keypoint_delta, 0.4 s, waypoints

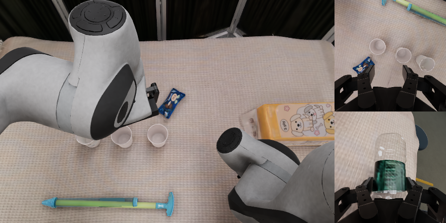R 333 795 48, 59 75 -29, 14 -45 -88, 60. L -86 570 222, 0 100 0, -94 0 -34, 52. Camera 852, 0 93 36, 100 0 0

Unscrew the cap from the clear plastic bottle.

R497446512471503467461544535 L501500500495501500503501503
